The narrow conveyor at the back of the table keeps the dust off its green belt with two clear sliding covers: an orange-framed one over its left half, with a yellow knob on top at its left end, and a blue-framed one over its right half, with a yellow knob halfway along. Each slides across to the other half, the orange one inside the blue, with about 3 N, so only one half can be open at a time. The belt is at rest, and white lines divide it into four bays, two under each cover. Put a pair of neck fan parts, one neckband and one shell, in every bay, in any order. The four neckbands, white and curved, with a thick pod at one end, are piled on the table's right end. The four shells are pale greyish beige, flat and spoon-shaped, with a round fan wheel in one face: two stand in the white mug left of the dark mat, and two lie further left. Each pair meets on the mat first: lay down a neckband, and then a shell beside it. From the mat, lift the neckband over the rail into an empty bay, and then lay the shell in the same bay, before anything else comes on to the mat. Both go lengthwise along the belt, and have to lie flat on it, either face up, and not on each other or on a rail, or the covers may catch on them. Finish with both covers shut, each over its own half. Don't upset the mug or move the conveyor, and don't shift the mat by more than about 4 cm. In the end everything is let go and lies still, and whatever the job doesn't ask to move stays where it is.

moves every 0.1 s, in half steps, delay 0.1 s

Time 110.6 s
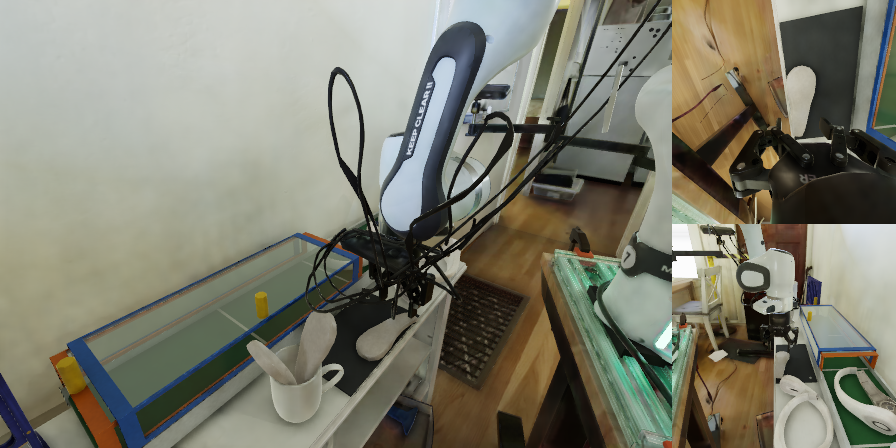C525 R527610381504600500433503574071e567447350

R484510502
R493508500
R499504498
hold
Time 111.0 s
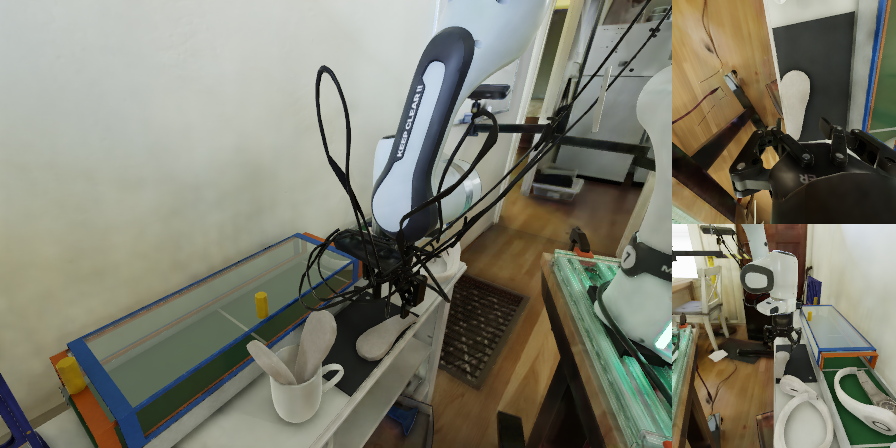C525 R524612382503600499434502575071e566448351

R502498496
R502496496
R502496496
R503496498
R503496498
R503496498
R503496498
R502496499
R502496499
R496522501
R492550503497502500500
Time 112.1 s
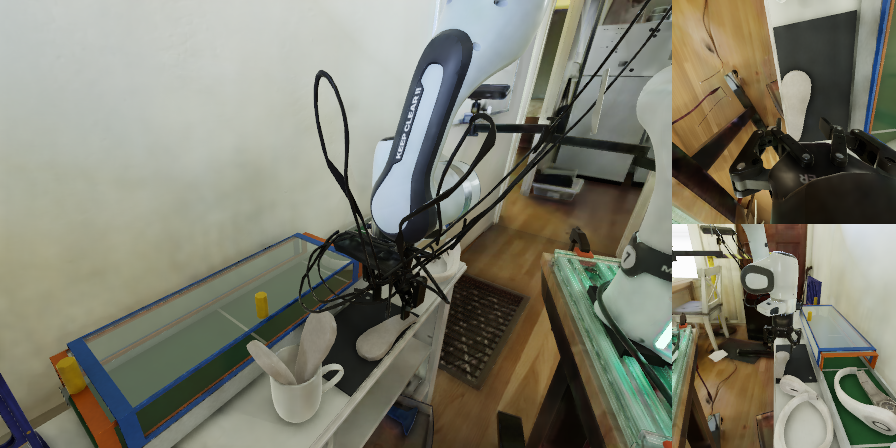C525 R525612381503600499434503575071e565449352

R494574505
R496592511
R497590515
R497584515
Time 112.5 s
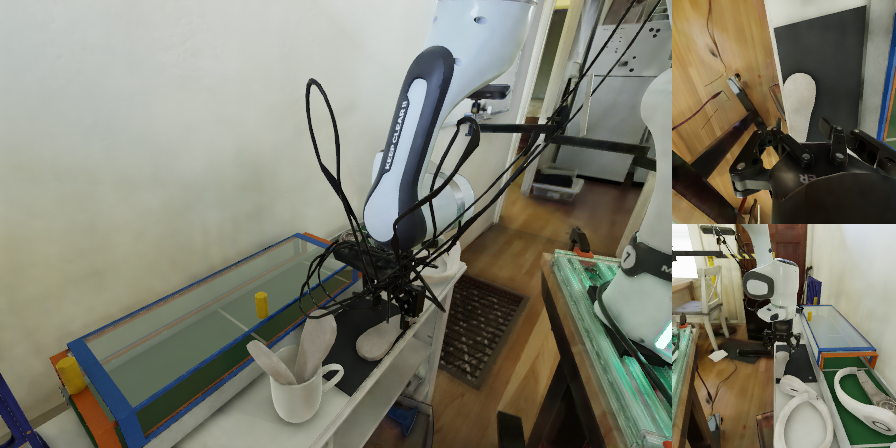C525 R525618380504600495435506576071e562453355

R496560511
R496540508
R496524508505498504500
R498516507505498504500
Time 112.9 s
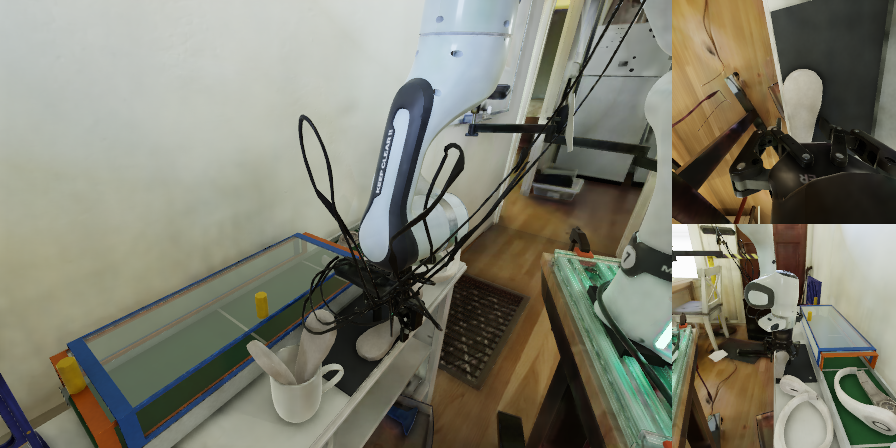C525 R525626380505600495435507576071e557459358

R499512508
R500512510
R502514509506498501460
R502514509506498501460
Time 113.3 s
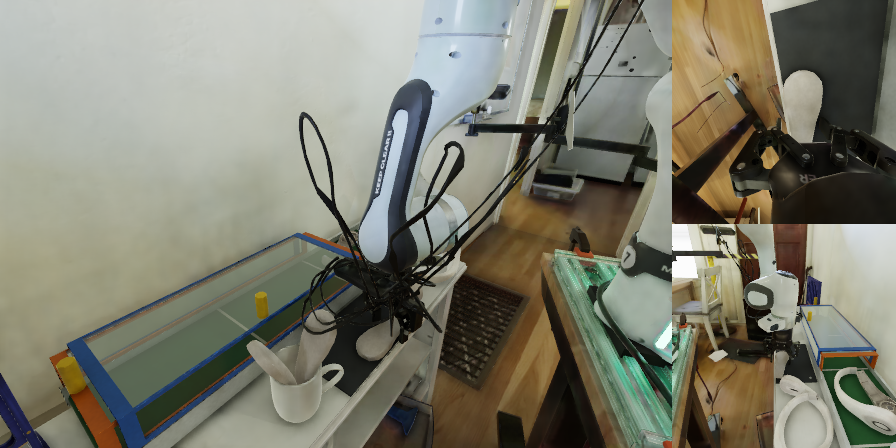C525 R525626380504600495436506576069e557459359

R502514509506498501460
R503512508504498502460
R502512506503498500460
R502512506502498499460
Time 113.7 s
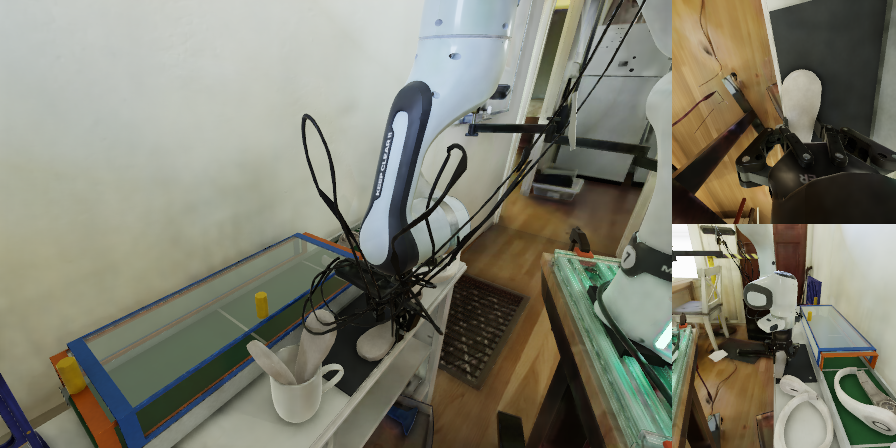C525 R525626380503600497435505576049e557459359

R507496502502498499460
R514482499
R514440499
R514398499
R517364509
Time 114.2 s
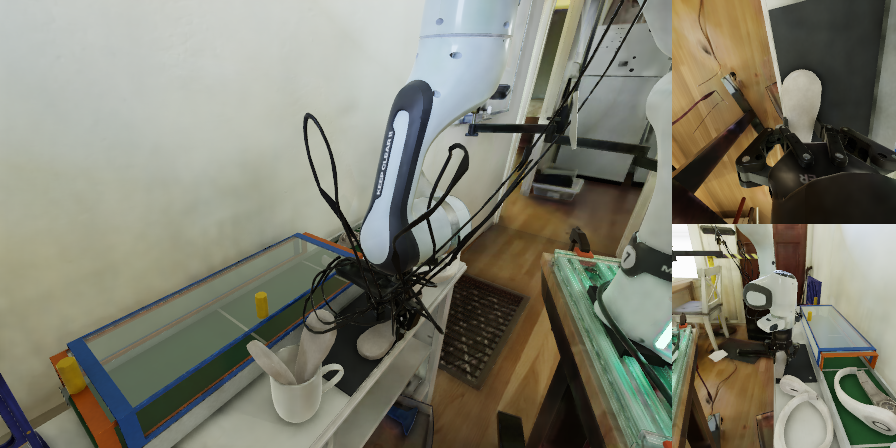C525 R525625381503600498435503576049e558457358

R521344514
R535370556
R550404598493500498490
R568444635492500496490
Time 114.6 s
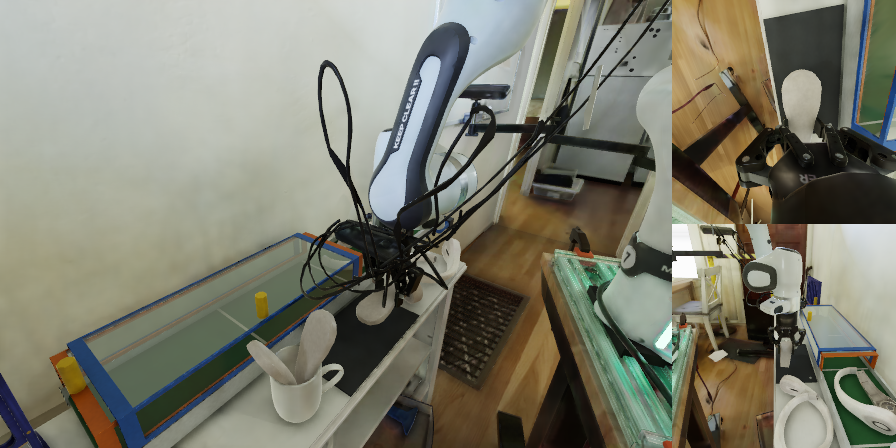C525 R525608389502600500433501575049e568447353

R576470658494496495490
R576484668494492495490
R566490671495490496490
R557494673495490496490
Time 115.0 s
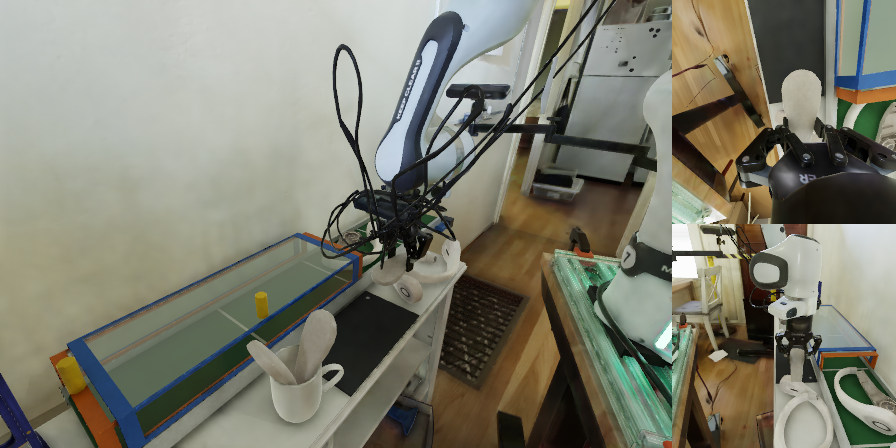C525 R536603414502600500433502574049e573444363

R554498675495488496490
R554502675496488495490
R553504678495488494490
R555506680495488494490
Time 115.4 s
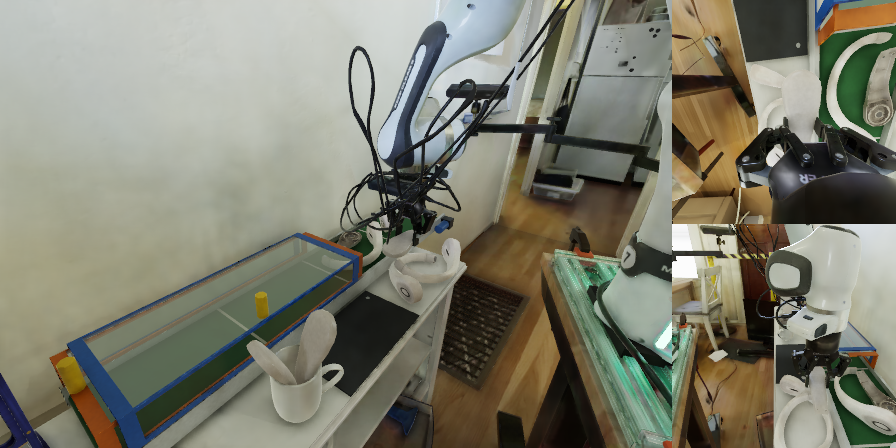C525 R545601441502600500430501571049e574447376

R553506681495488494490
R554506685495488494490
R554506685495488494490
R555506687495488494490
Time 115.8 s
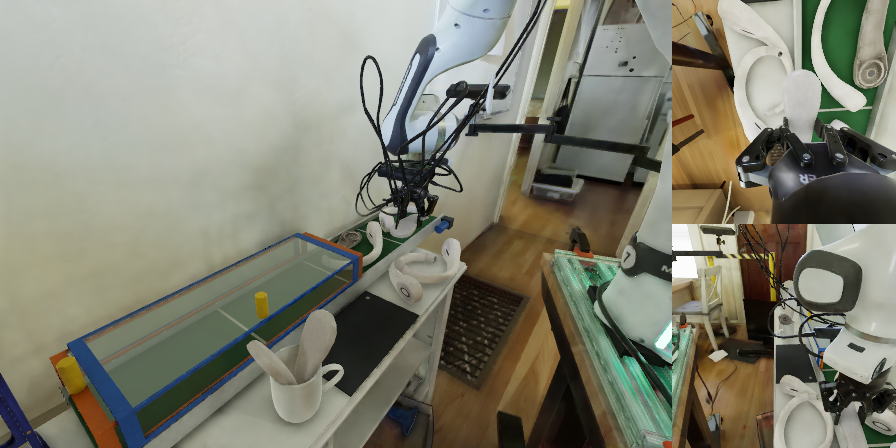C525 R554601469502600500427502568049e575454389

R553508688497488492490
R547514670497490492490
R540522654497492492490
R524534607495494494490
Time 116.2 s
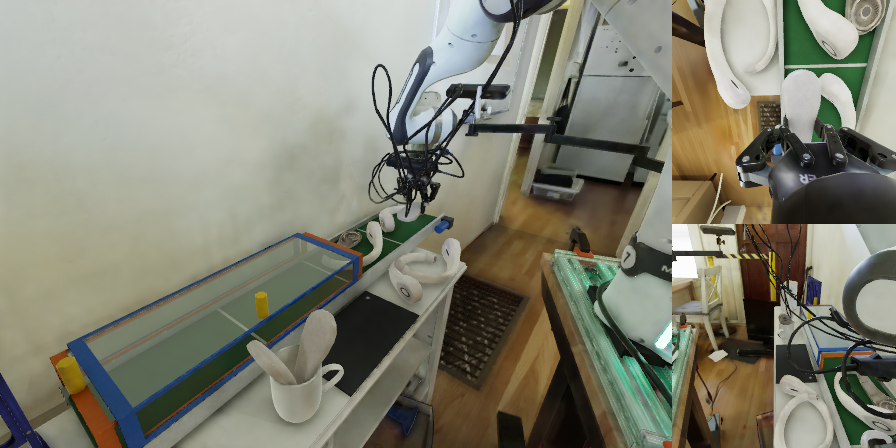C525 R563601495502600500424502565049e577465402

R509544568495494494490
R498536534495496494490
R491522514495496494490
R489506506496496495490
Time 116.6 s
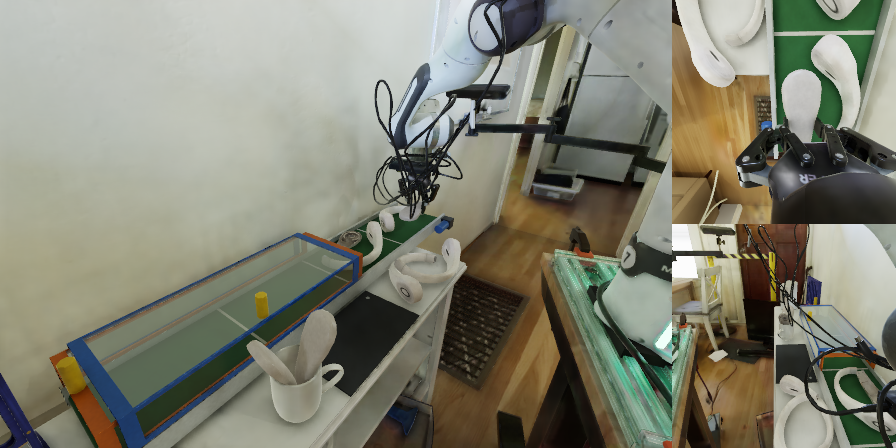C525 R567607506503600500423502564049e579475410

R492494503496498495490
R497490500
R499488498496500495490
R502490499
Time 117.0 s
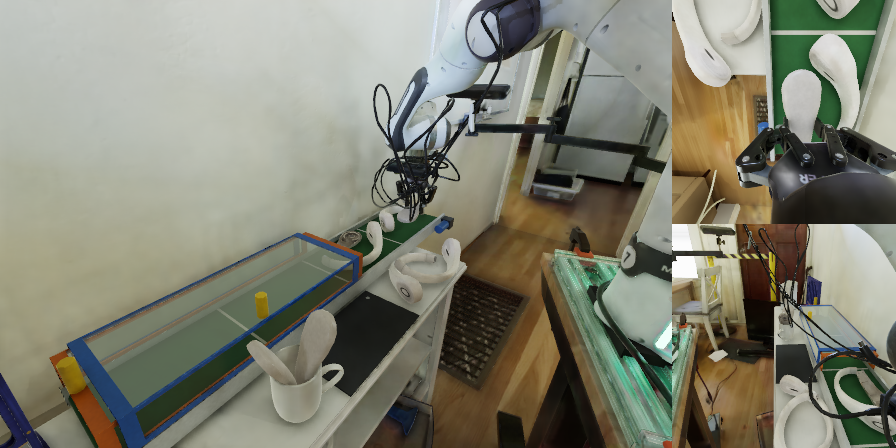C525 R565608507503600499422503563049e578476410

R504494499
R504496499
R504498499
hold
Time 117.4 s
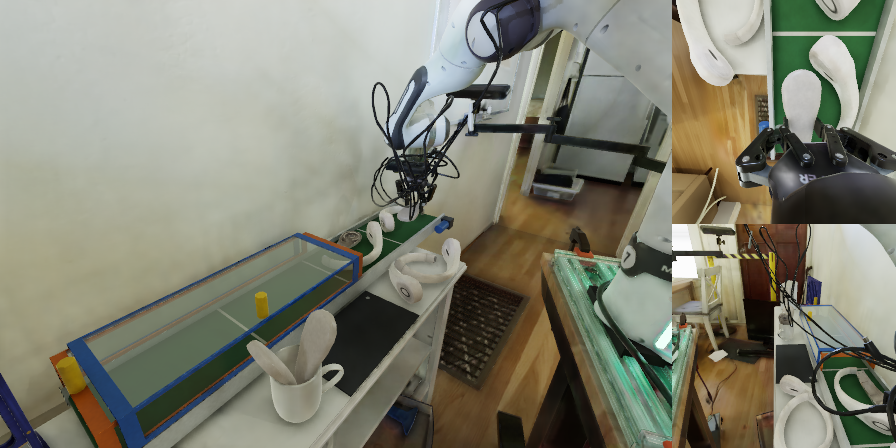C525 R565607507505600498422505563049e578476410

hold
hold
hold
R494518499497500500490
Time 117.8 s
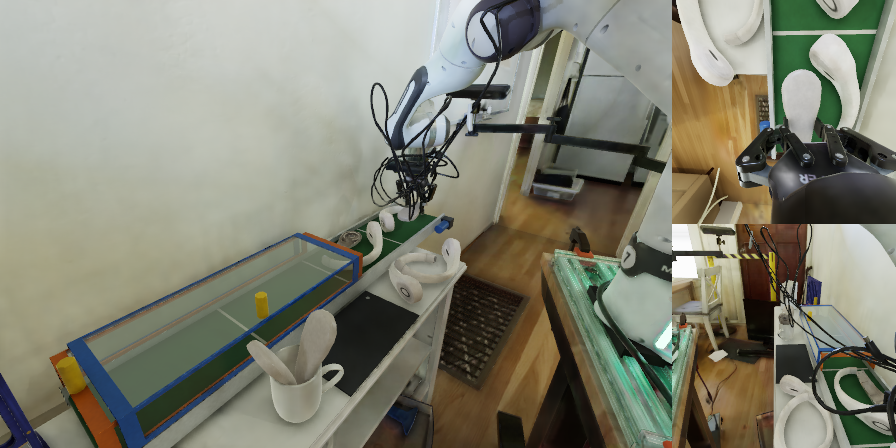C525 R566607507505600498423505563049e578477411

R487536500494500499490
R486548508
R485558517
R489558519
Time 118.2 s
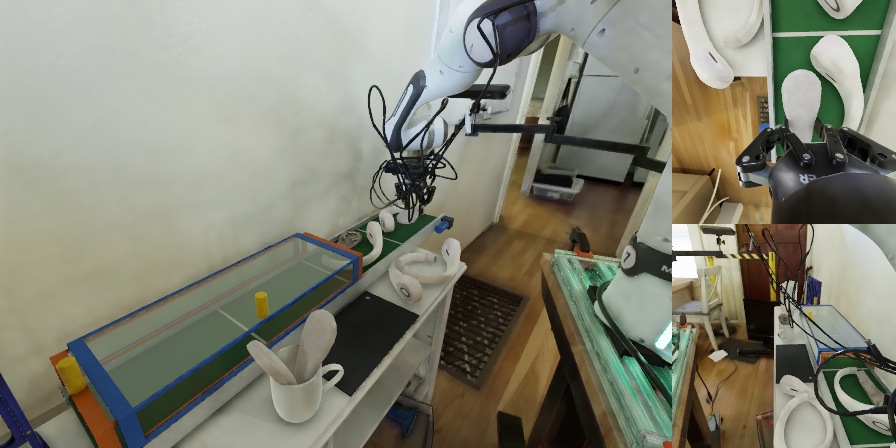C525 R565610506506600496423507563049e578479411

R491552517
R493536513
R493522508
R492510506500500507490
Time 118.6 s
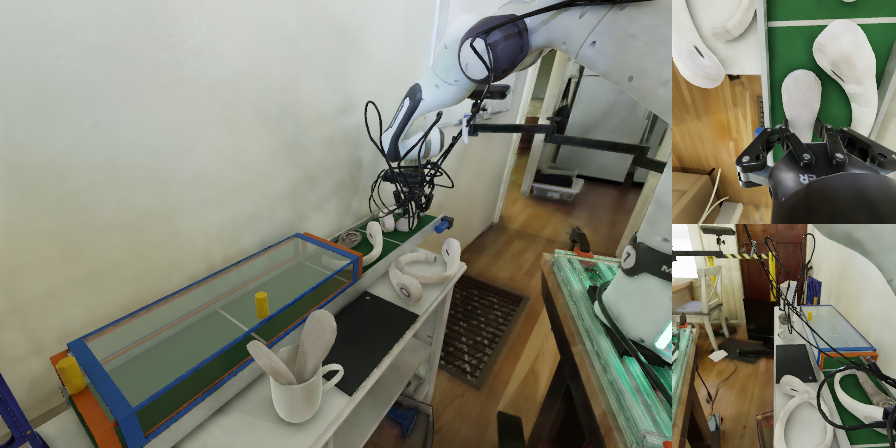C525 R565617507508600495423509563049e577485413

R492506503500500507490
R492504503500500507490
R492504503500500507490
R491504502500500507522
R491504502500500507522
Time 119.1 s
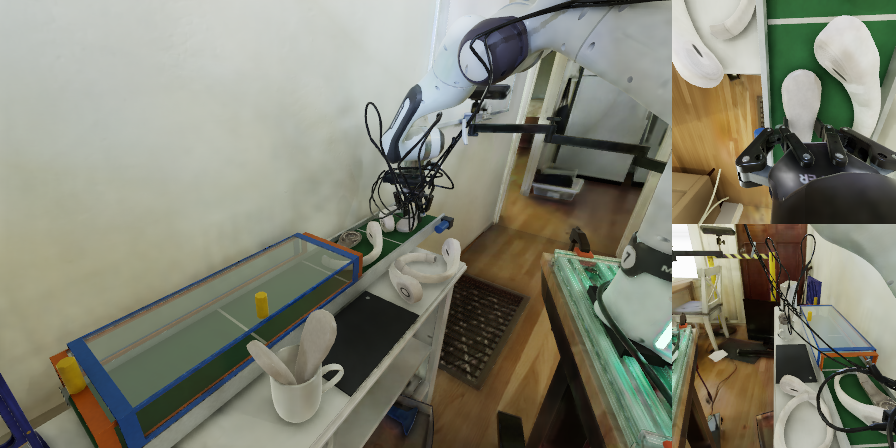C525 R565618507508600495423509563049e577486414

R492502503502500506522
R494500505501500504515
R495500504502498503505
R496500501
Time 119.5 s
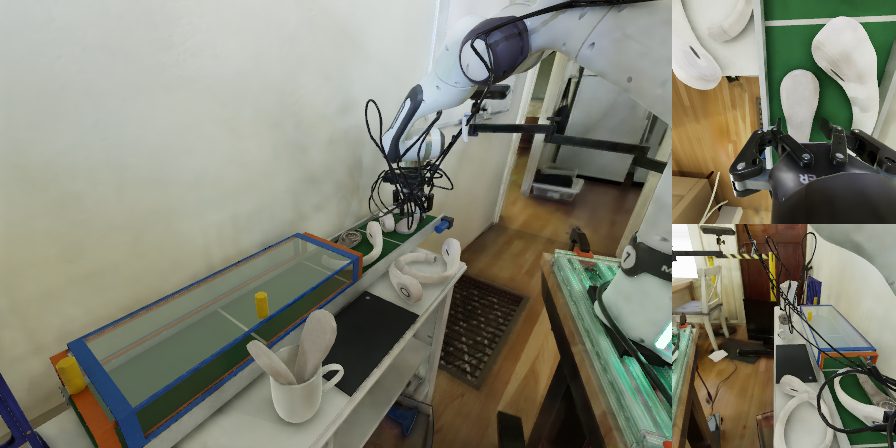C525 R564618507506600495423508563071e578486414

hold
hold
hold
R503500498
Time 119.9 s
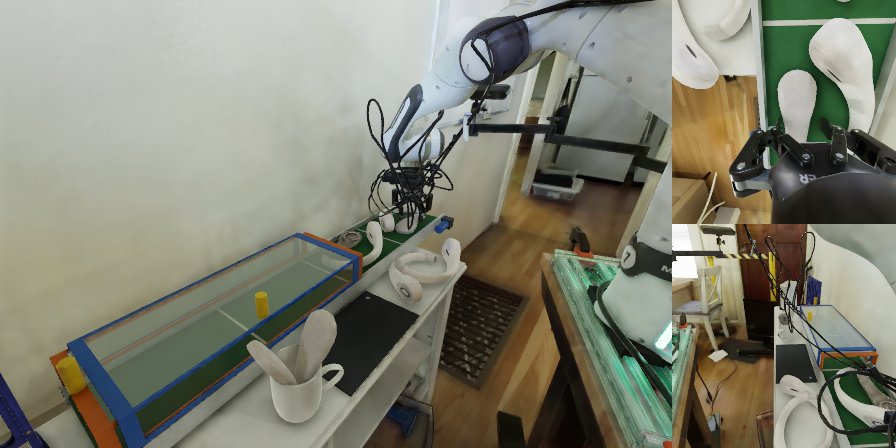C525 R564618508505600496422506563071e578486414

R505500496
R505500496
R502500496
hold
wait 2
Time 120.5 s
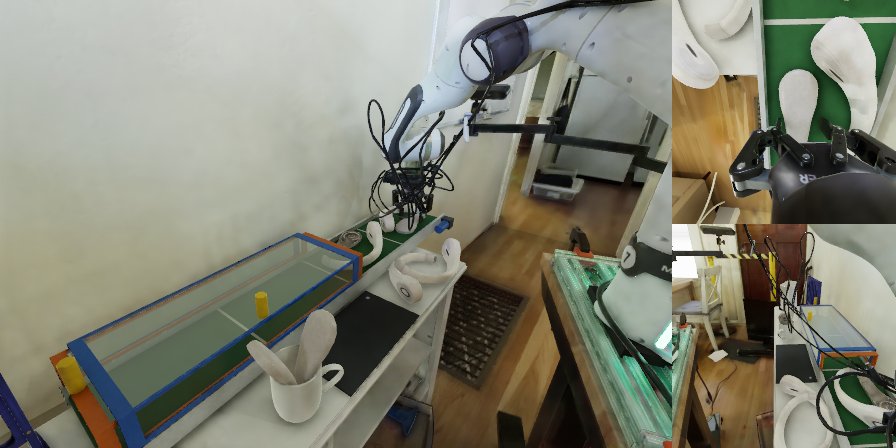C525 R564618508505600496422506563071e578485414

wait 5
R502482493
R506468491
R500440487
R495418484
R462410454498490501479
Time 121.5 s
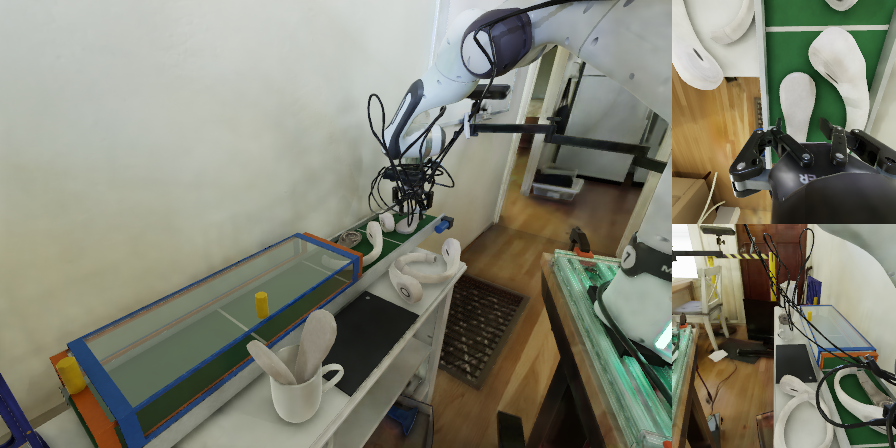C525 R563614507504600497422506563071e578482412

R432412421497480502479
R410428382495470504483
R399444361495464504493
R399458351496460505500
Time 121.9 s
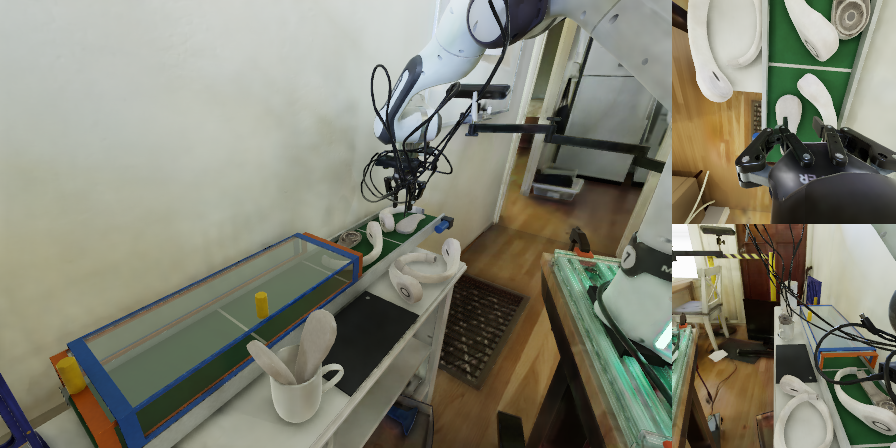C525 R551602498501600497417503555050e576471405

R401468351499456506500
R406472358500454507500
R408472364502452509500
R409470371503448510500
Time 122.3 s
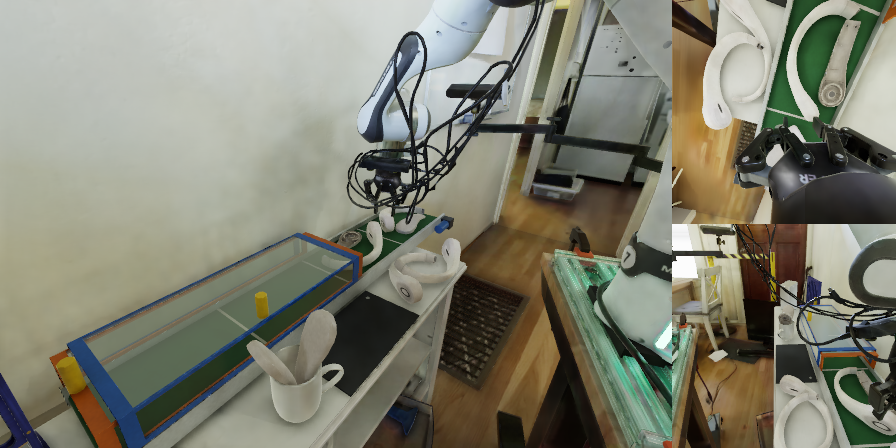C525 R533598475497600495407499536050e573460394

R408470374504446509500
R408470377506446511500
R406470381506444511500
R404472382509444511500
